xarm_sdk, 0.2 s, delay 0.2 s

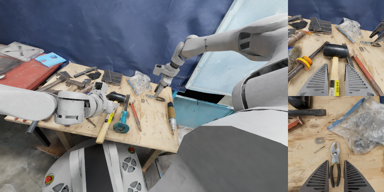R 357 -448 46, 8 13 -99, 85 -52 0, 46. L 305 -128 65, 52 -49 -70, -51 -83 20, 55. Base. Head -27 47. Camera -115 -3 578, 59 -44 -68, -40 -89 23
right.set_servo_cartesian([356.9, -448.0, 46.3, 179.9, -8.6, 58.7])
right.set_gripper_position(323)
left.set_servo_cartesian([305.4, -128.0, 65.2, 163.7, -43.4, -20.1])
left.set_gripper_position(386)
base.move(0.0, 0.0, 0.0)
head.move(-27.4, 46.9)

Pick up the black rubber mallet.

right.set_servo_cartesian([356.8, -448.3, 56.6, 179.9, -8.6, 58.7])
right.set_gripper_position(333)
left.set_servo_cartesian([304.4, -127.3, 63.7, 163.8, -43.1, -20.2])
left.set_gripper_position(383)
base.move(-0.1, 0.0, 0.0)
head.move(-27.5, 46.8)
